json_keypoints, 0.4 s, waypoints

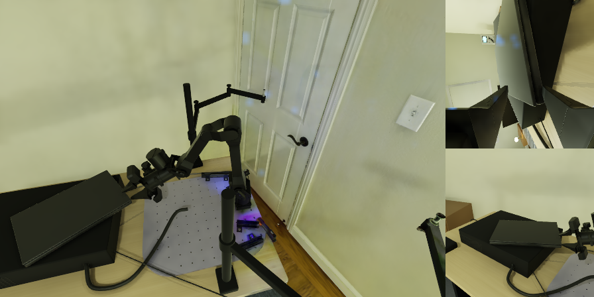R 440 -38 109, 91 13 -39, -39 -5 -92, 47. Camera 181 561 771, -13 -77 -63, -99 17 0
{"arm": {"points": [331.0, -53.7, 156.1, 453.3, -36.3, 140.2, 427.6, -39.8, 78.6]}}

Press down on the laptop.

{"arm": {"points": [333.1, -52.1, 168.1, 455.6, -34.8, 154.3, 431.2, -38.1, 92.7]}}
